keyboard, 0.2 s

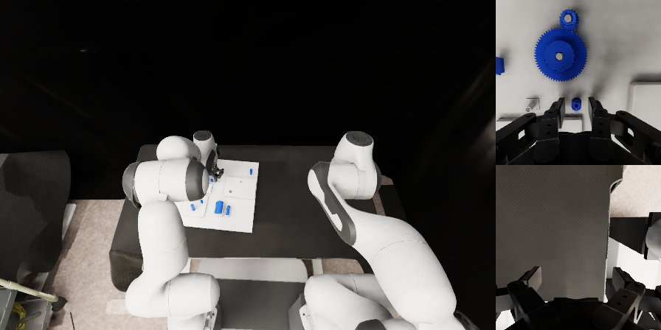R 293 894 474, -1 100 -3, -1 -3 -100, 85. L -178 1171 736, 0 100 1, 100 0 -10, 30. Camera 1202, 0 82 57, 100 0 0

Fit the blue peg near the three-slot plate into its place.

-
